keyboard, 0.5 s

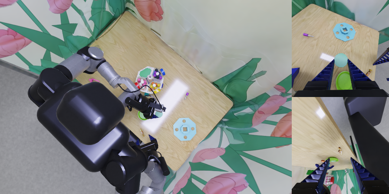R -9 1179 -106, -17 86 47, -94 0 -35, 71. L 80 1148 45, 63 72 -30, -31 -13 -94, 44. Camera 1235, 0 99 13, 100 0 0

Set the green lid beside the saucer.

L> d16 f40 s14 i5 e5 l4 x44
